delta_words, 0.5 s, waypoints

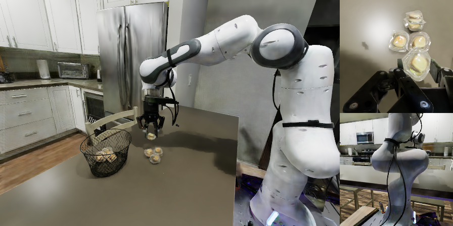R -67 331 589, 8 92 -39, -87 -13 -47, 46. Camera 408, 2 34 94, 100 -7 0

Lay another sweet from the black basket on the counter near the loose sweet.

R left 3 down 12 away 6 ccw 2 tipleft 1 close 1
